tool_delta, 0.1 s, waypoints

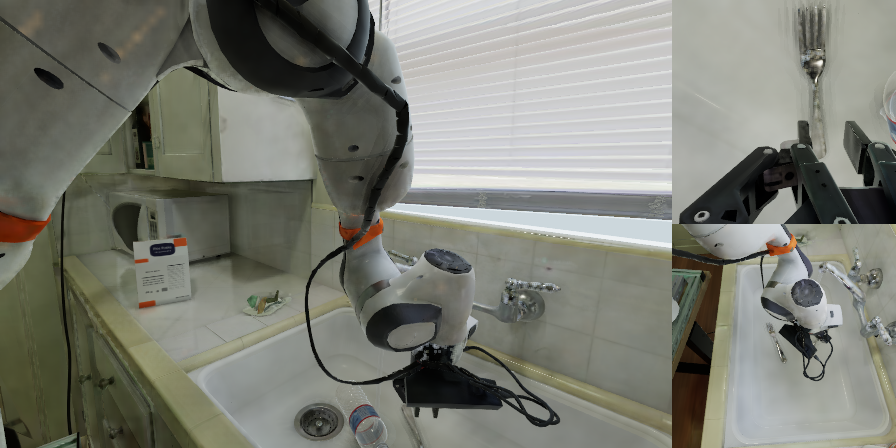R 179 461 561, 5 95 29, -100 3 8, 27. Camera 567, 0 18 98, 100 -1 0

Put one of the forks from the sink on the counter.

R499505518498499494499
